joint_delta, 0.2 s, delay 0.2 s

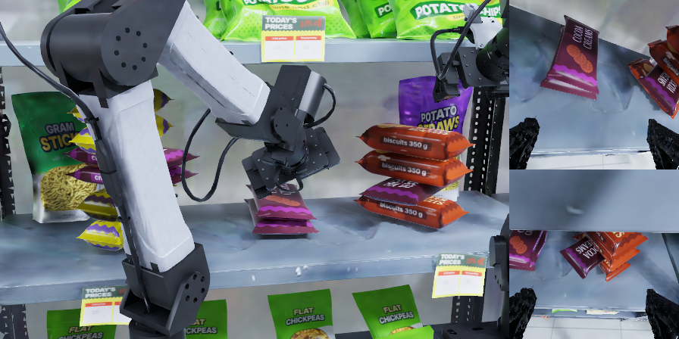R joints -20 51 62 -47 -17 -12, 277 -276 296, 82 1 -57, 2 -100 0, 94. L joints -48 74 39 3 -27 -43, 309 3 167, 84 -26 -48, -6 -92 40, 94. Camera -570 212 396, 96 -16 -24, -16 -99 0

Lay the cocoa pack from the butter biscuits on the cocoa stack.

R427471387656394445500 L460639556640478402500
